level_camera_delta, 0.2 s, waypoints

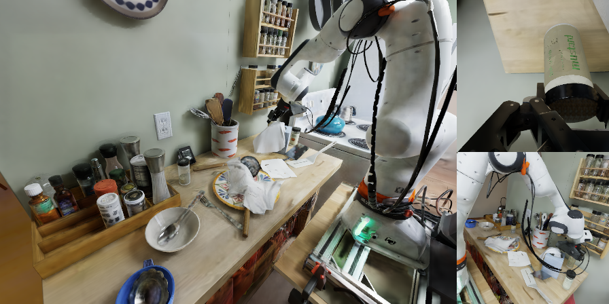R 281 342 1091, -32 86 39, -77 1 -64, 50. Camera 473, 2 46 89, 100 -4 0

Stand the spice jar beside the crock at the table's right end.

R542494533498499500460
